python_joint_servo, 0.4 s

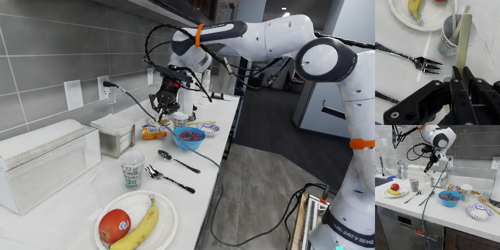R joints 0 29 2 -79 36 97 50, 660 176 216, -17 60 -78, 85 49 20, 10. Camera 202 643 491, 51 -76 -40, -79 -60 11
arm.servo_j([-0.003, 0.499, 0.042, -1.375, 0.634, 1.688, 0.866])
arm.gripper.move(0.010)

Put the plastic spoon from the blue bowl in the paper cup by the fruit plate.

arm.servo_j([0.076, 0.414, 0.149, -1.662, 1.031, 1.975, 1.189])
arm.gripper.move(0.000)
